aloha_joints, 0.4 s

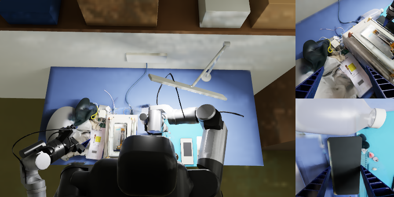R joints -79 -33 97 -96 -69 64 1, 283 -77 40, 5 -6 -100, -4 -100 6, 64. L joints 35 31 35 -133 85 70 143, 234 309 200, 56 -47 -68, -64 -77 0, 94. Camera 50 -23 1340, 32 0 -95, 2 -100 0
[0.619, 0.535, 0.607, -2.316, 1.481, 1.229, 2.493, 0.91, -1.376, -0.572, 1.694, -1.668, -1.201, 1.126, 0.015, 0.62]

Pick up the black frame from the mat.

[0.619, 0.535, 0.607, -2.316, 1.481, 1.229, 2.493, 0.90, -1.403, -0.614, 1.617, -1.750, -1.245, 1.209, 0.314, 0.22]
